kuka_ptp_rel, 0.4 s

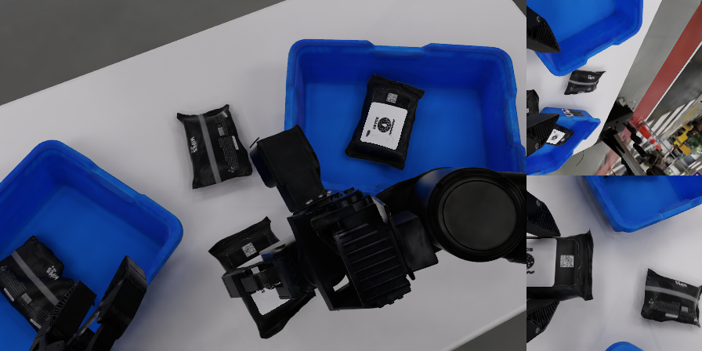R joints -37 -34 60 -103 -108 32 -61, 419 -24 82, 35 24 -91, 12 -97 -21, 69. L joints -15 68 -51 -122 98 -1 13, 441 134 192, 70 -54 -46, -18 -76 62, 71. Camera 214 66 810, 39 -18 -90, -42 -91 0

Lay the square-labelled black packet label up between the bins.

R: PTP_REL {A1 1.70, A2 2.71, A3 2.90, A4 6.89, A5 6.69, A6 -1.87, A7 6.90}
R: GRIP(34.1)
L: PTP_REL {A1 9.08, A2 9.30, A3 0.15, A4 -1.63, A5 4.42, A6 -11.65, A7 -14.94}
L: GRIP(64.4)
